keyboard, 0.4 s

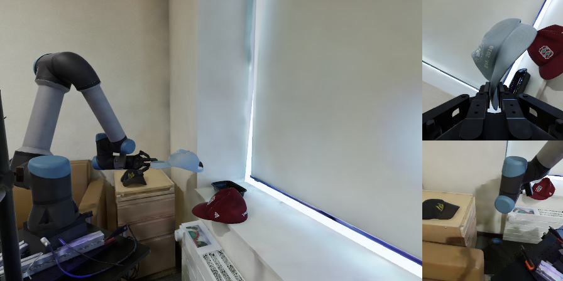R -301 266 1100, 100 -1 9, 6 87 -49, 11. Camera 530, 0 13 99, 100 -2 0

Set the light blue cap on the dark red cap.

> d43 r4 s18 e11 x10
